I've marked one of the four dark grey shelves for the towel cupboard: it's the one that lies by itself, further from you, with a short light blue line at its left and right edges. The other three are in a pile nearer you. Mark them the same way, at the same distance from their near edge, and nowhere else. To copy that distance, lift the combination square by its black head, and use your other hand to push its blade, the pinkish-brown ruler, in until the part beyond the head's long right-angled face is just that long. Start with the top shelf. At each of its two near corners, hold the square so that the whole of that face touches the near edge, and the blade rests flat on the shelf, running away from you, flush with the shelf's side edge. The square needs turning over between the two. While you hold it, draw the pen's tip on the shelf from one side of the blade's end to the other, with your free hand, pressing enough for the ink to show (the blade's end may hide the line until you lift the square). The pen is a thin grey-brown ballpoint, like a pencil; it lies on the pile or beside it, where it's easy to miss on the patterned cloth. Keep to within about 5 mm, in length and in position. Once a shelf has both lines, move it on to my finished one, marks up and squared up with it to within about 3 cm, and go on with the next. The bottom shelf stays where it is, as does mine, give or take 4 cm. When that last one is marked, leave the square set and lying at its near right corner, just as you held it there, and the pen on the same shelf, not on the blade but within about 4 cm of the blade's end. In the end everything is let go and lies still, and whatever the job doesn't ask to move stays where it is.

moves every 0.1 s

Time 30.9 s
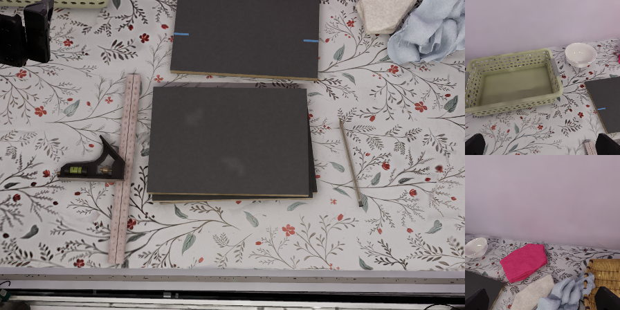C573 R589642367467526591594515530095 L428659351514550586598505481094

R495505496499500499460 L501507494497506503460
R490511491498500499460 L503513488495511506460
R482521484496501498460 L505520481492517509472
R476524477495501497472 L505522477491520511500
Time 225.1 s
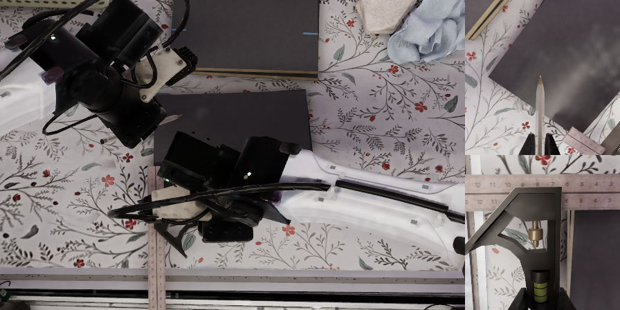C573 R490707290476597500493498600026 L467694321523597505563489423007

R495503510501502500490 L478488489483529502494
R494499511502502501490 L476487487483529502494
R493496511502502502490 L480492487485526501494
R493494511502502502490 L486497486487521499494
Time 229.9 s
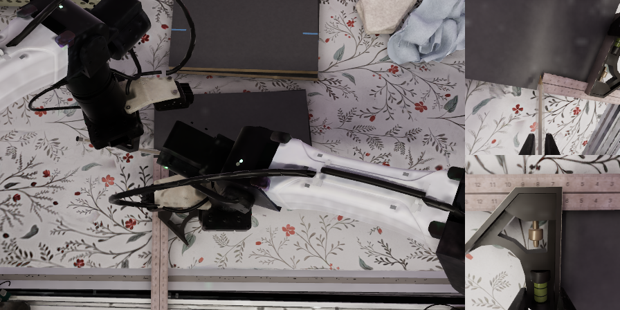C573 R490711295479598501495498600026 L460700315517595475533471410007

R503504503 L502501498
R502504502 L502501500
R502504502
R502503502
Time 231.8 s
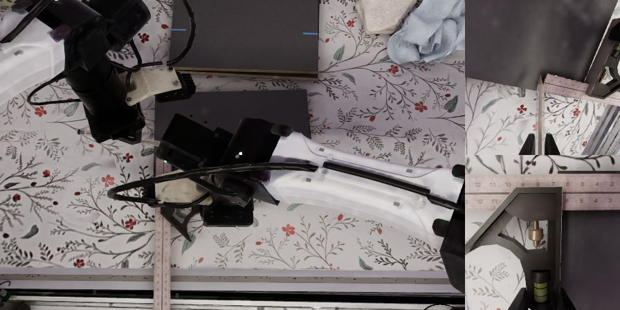C573 R491709296481598501496498600026 L461697317519596478533473410007

R496468489 L497504506
R490469485500498506490 L497504505
R484470482502496511490 L498502504
R485482484502496511490
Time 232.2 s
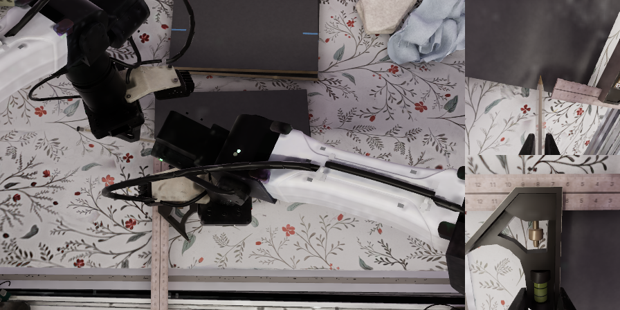C573 R490706295481598502495497600026 L460698318518595476533471410007

R487490487501496509490
R490491490500497508490
R493495494499498506490
R495499494499499504490
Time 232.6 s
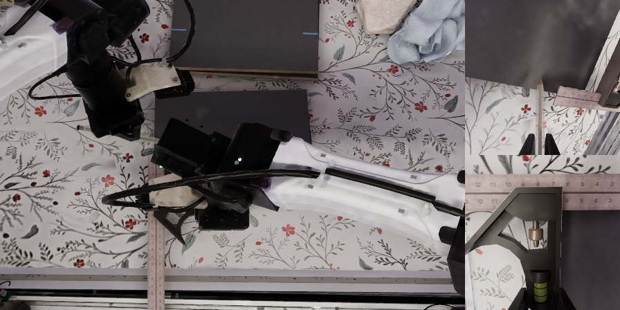C573 R489707295479598503494496600026 L461698318518595477533472410007

R497501495498499503490
R496500493498499503490
R497503493498499502490
R498506493497499501490
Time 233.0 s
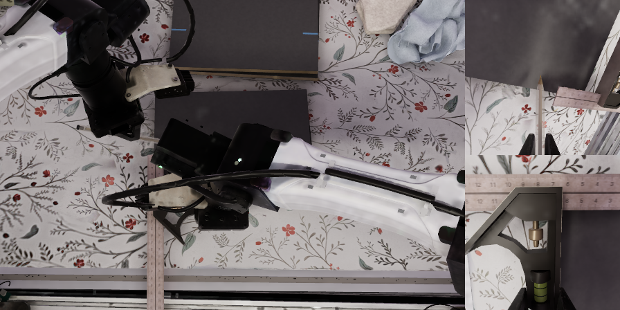C573 R489707295478598503494496600026 L460698318518596477533472410007

R499508494497499500490
R500510494497499500490
R500512494497499499490
R500510494497499500490
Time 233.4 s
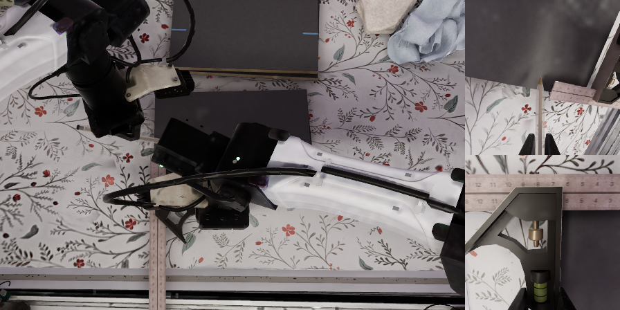C573 R489709295480598502495497600026 L460698318518596477533472410007

R499508493497499500490
R499505493497499501490
R498503493497499501490
R498503493498499501490
R498502492498499502490
R497502492498499502490
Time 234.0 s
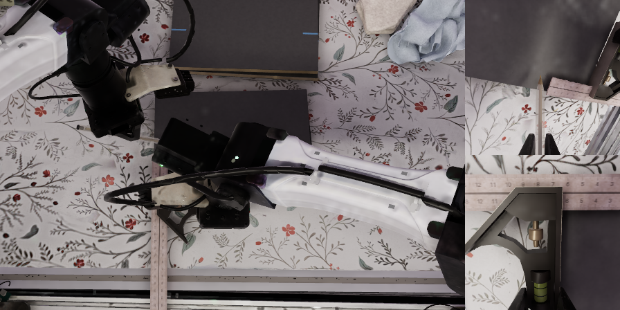C573 R490710296481598502495497600026 L460698318518596477533472410007

R498502492498499501490
R497499494498499501490
R497498496
R497498496
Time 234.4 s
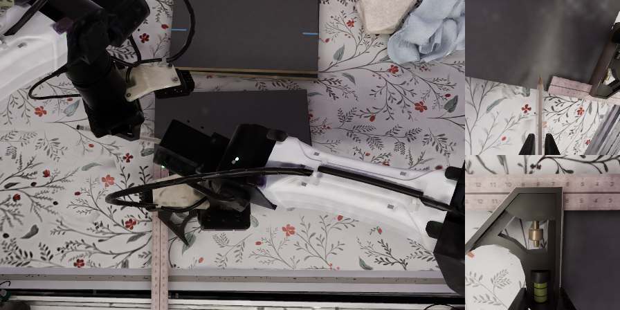C573 R490711295481598501495498600026 L460698318518596477533472410007

R498498497
R498498498
R499499499
R499499499
hold
R500499502 L501501498
R502501504500501500490 L501502496
R503502505 L501503495
R503502506 L500505494
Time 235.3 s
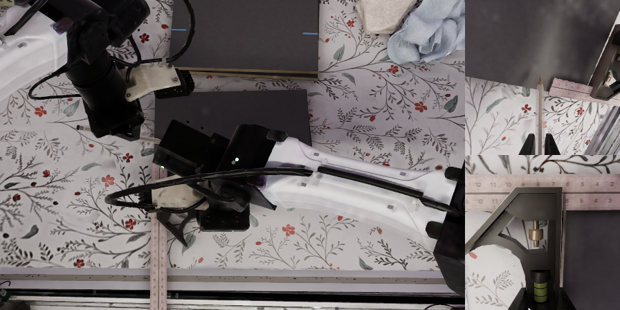C573 R489711295480598500495499600026 L460698318518596477533472410007

R504503506 L500506492
R505504506499502499490 L501505491
R505505506 L502504491
R506506507 L503502492
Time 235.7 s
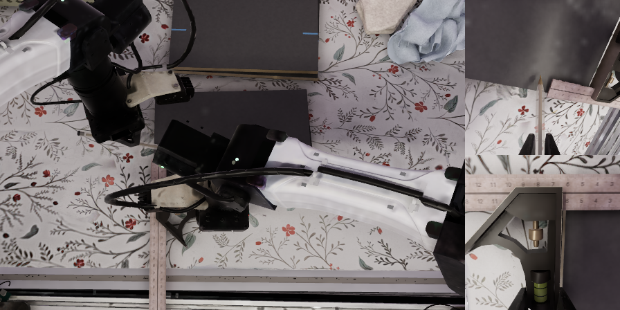C573 R489711295479598500495499600026 L460701317517595475534471411007

R506506507 L502501493
R506506506 L502498495
R505506505 L501497496
R505506504 L501496496
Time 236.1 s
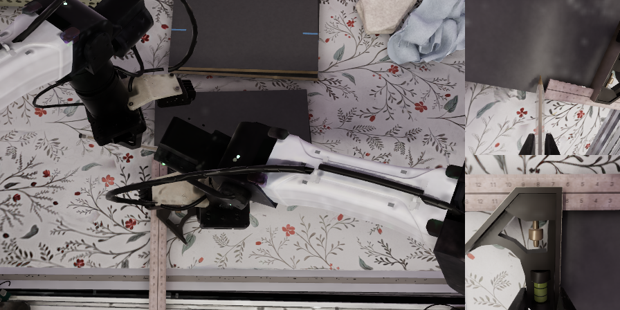C573 R489711295479598500495499600026 L460702316517595475534471411007

R505506504 L501496495
R505506504 L501496496
R505506504 L501495497
R504505503 L501495499
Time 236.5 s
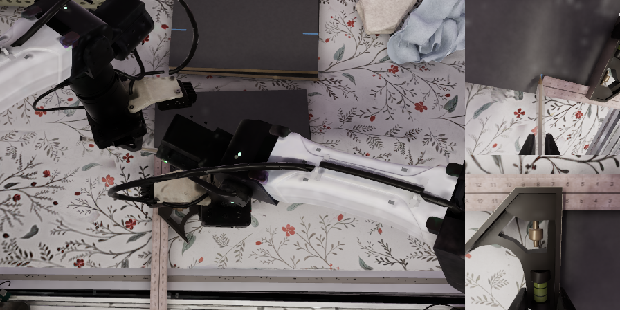C573 R490711296480598499496500600026 L461701315517596476533472410007

R503504501 L500497500
R502503501
R502503501
R501503501
R502503501
R501503501
R501502501
R502502501
R501502501
R501502501
R501502501
R501502501
R501502501
R501502501
R501502501
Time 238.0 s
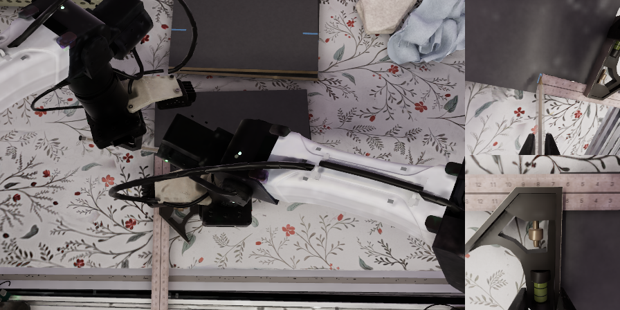C573 R490712296480598499496500600026 L461700315518596477533472410007

R501502500
R501502500
R501502500 L500503500
R501502500 L501504499
L501506499
L501507498
L501505499
L501504499
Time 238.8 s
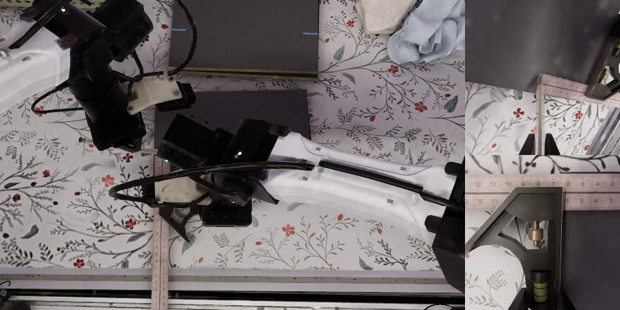C573 R490712296480598499496500600026 L461701315518596477533472410007

L501503499
L501503499
L501503499
L501503499
L501502499
L501502499
L500502498
L500502498
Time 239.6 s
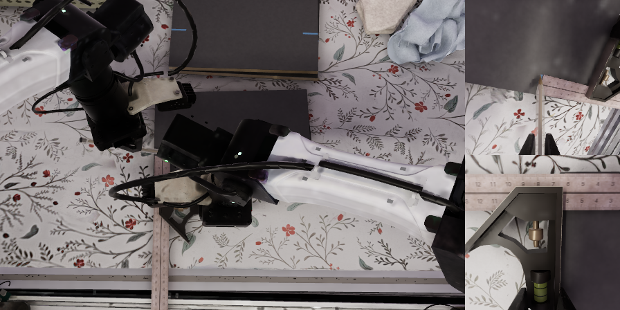C573 R490712296480598499496500600026 L461702315518596477534472410007

L500502499
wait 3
L500502500
L500503500
L497503501
L494503501
L492503500
L490503500
L489503498
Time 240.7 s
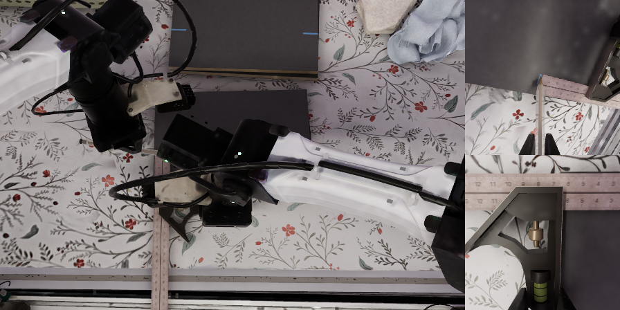C573 R490712296480598499496500600026 L461702315519595477534471410007

L487502498
L485502499
L484502500
L483502499
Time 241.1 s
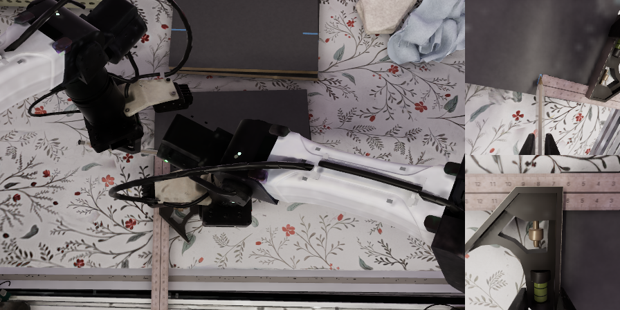C573 R490712296480598499496500600026 L460703315521595477533470410007

L482502499500500504494
L482501499501500504494
L482501499500500505494
L483501499500500505494
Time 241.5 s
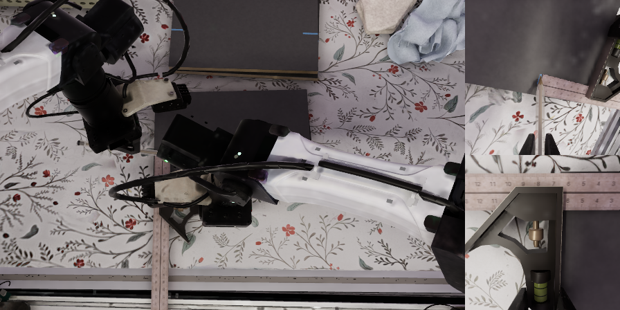C573 R490712296480598499496500600026 L460703315523595477533470410007

L483501499500501505494
L483501499500501505494
L483501499500501505494
L484500498500500505494
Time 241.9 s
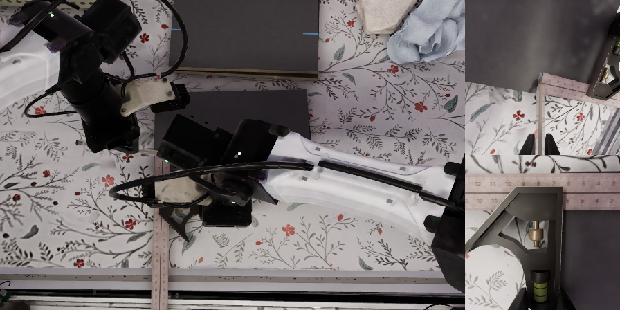C573 R490712296480598499496500600026 L459703315523594477532470410007

L486500498500500505494
L489500498500500505494
L492501499500500505494
L493501499500500504494
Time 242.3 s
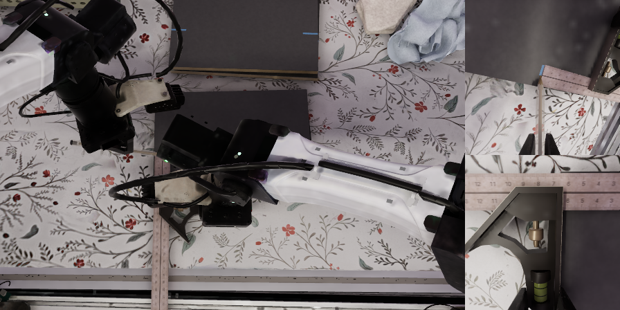C573 R490712296480598499496500600026 L457702315521595477533471410007

L494501499500500504494
L497501499
hold
hold
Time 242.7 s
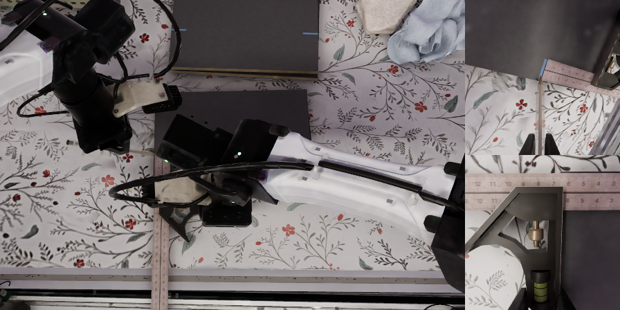C573 R490712296480598499496500600026 L456702315519595477533472410007

hold
L498500499
L496499500
L495494500
L495489501
L496483503
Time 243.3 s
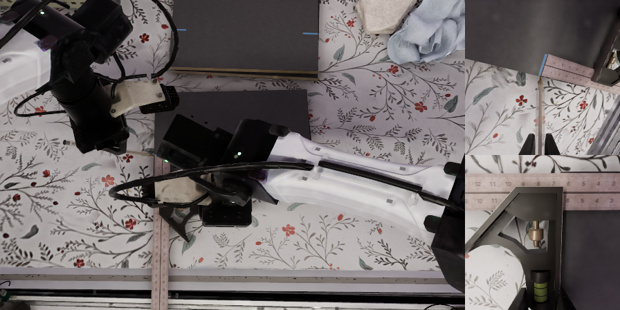C573 R490712296480598499496500600026 L454702314516596476534472410007

L497477504
R500491496 L508470509502500494494
R499483493 L518466512504500490494
R500469490500500499490 L518470512506500485494
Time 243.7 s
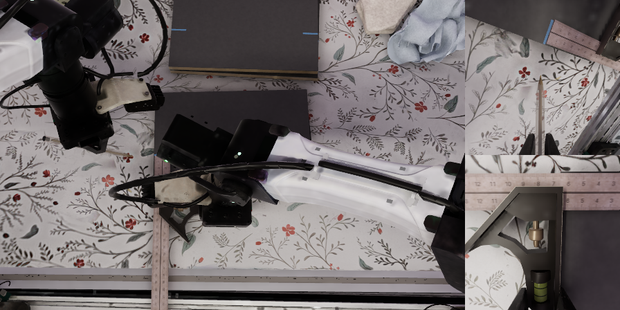C573 R490712296480598499496500600026 L448698314508596474537473411007

R500456488 L516474510509499481494
R505447491 L514481510512499477494
R505440493501499503490 L514487509515499474494
R514446498501498505490 L518492512517500471494
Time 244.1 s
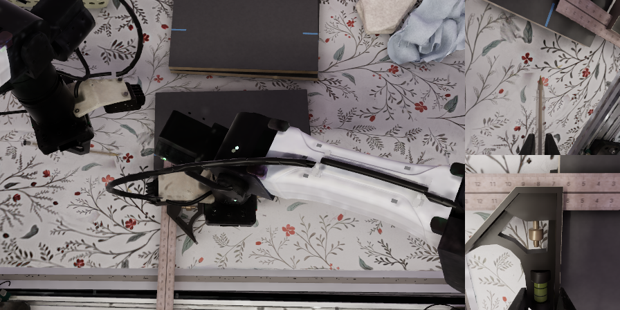C573 R494708295488599498499502600026 L443696312513597480538476410007

R523450503502498507490 L522495515519500469494
R531451508503498509490 L525494519519501469494
R537454513503498510490 L527491521519501470494
R535458515504496511490 L529487524518502471494
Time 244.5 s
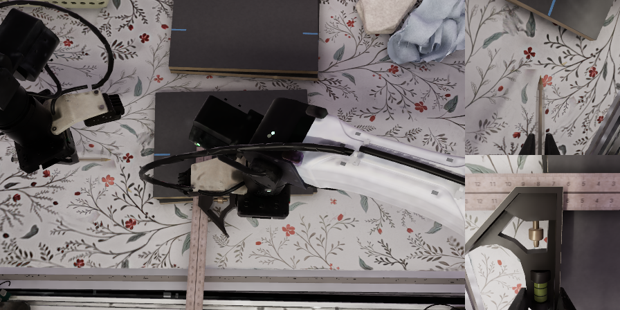C573 R507705298491600497502503600026 L439699310525596489538480409007

R518463509504495512490 L531485523515503474494
R516466507504494512490 L530485521515503475494
R517467508504493512490 L528485520516503475494
R525468509504493512490 L524486517516503474494
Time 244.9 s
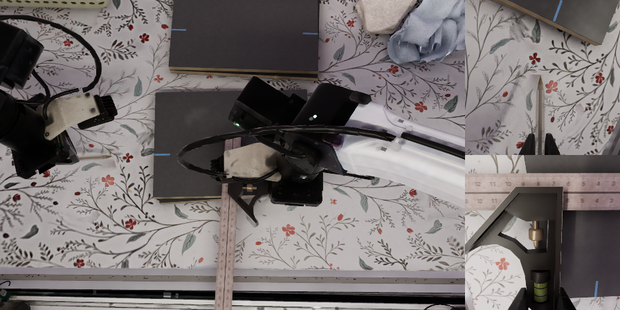C573 R517705302491600498503503600026 L438702310532595496537483409007

R518466508503494512490 L525482519515503476494
R519466510504494512490 L526481521516503476494
R519468509504493512490 L527481521517504475494
R527472508503493511490 L524483518517504475494
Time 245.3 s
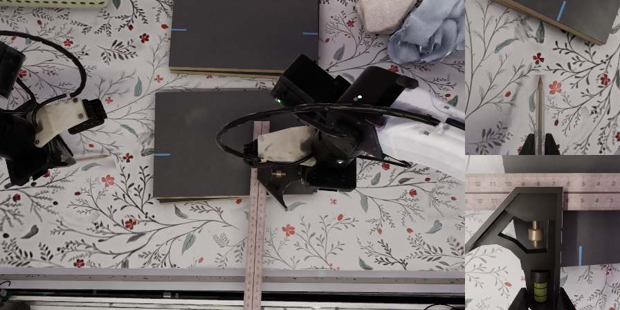C573 R528704307489599498504502600026 L437704310539592502538486408007

R519472504503493511490 L524480519516504476494
R520471508504494511490 L525479521517504476494
R520472508504493511490 L524479521518505476494
R526474508504493510490 L522481519518505475494
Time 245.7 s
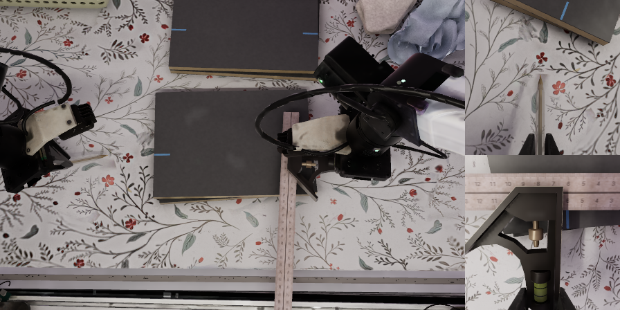C573 R539703311488599498505503600026 L435706310546589508539489408007

R519474506504493510490 L523478519517505477494
R521474507504493509490 L523478521518506477494
R521475507504492510490 L523479521519506476494
R527477507503492509490 L520482520520505476494
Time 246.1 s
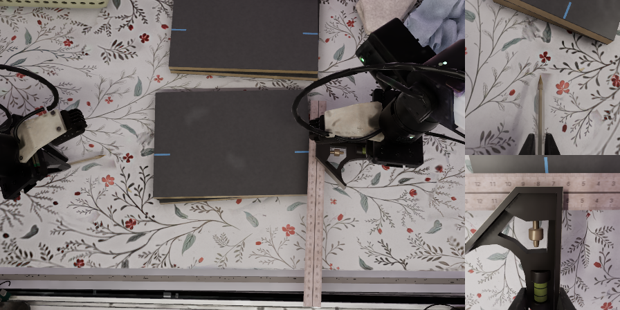C573 R549703315487599498505503600026 L434708310552584514540491409007

R533479509504493509490 L520487519519505477494
R533480508504493508490 L521488521520506477494
R523487504504492508490 L523490523519507480494
R514494502504491508490 L524493523517507482494
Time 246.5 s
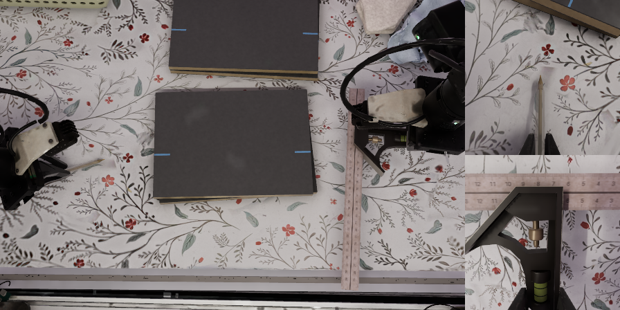C573 R563704320486599498508503600026 L433714309557580519541493409007

R502502499504491509490 L524493523515508484494
R494506499504491509490 L524491522515508484494
R488504500504492509490 L521491519513507486494
R486503502504494508490 L518492516511506488494
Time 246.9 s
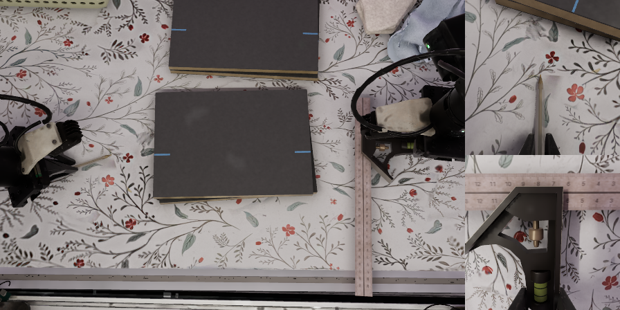C573 R566710319485599498504502600026 L435716312562575522538496408007

R487503502503495508490 L516492513510505490494
R488502501503495508490 L515492511508505491494
R488500500502495507490 L514493510507504492494
R488496500502495507490 L513493509506504492494
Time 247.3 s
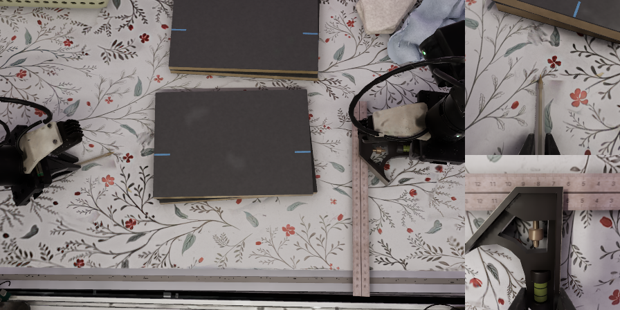C573 R566714319485599499503502600026 L436716313564573523537497407007

R487495501502496507490 L513494509506504493494
R488497499502496507490 L512496508506504493494
R490499498501496506490 L512497507506504494494
R491499497501496505490 L511497507505504494494
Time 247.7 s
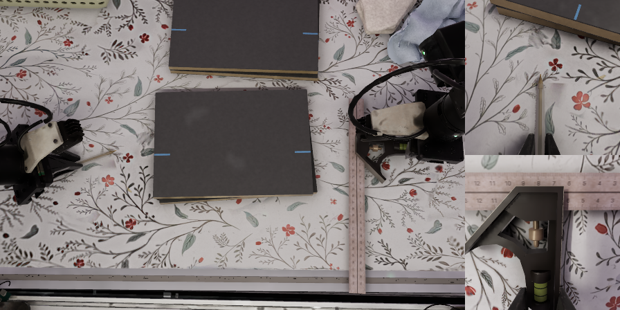C573 R564715320482598500503500600026 L436717313565572524537498407007

R492498496500496504490 L511497506505504494494
R493497496500496504490 L510496505504504495494
R493497496500496503490 L510496505504503495494
R493497495500496503490 L510496504504503495494
